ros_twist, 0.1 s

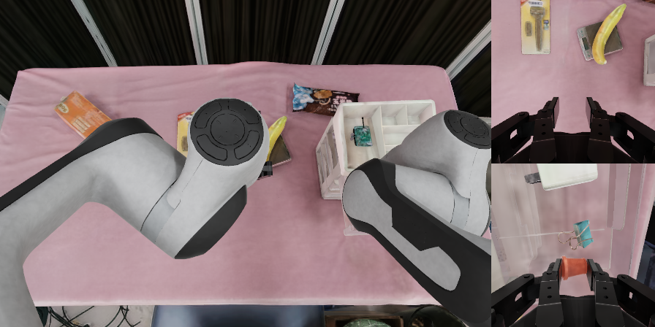R 402 -278 162, -8 14 -99, -100 3 8, 30. L 440 -13 263, 21 1 -98, 4 -100 -1, 34. Camera 234 -35 849, 37 0 -93, 0 -100 0

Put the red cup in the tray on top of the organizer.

right_twist: {linear: {x: -0.001, y: -0.002, z: 0.114}, angular: {x: 0.00, y: 0.00, z: 0.00}}
right_gripper: {position: 0.000}
left_twist: {linear: {x: 0.000, y: 0.000, z: 0.000}, angular: {x: 0.00, y: 0.00, z: 0.00}}
left_gripper: {position: 0.034}
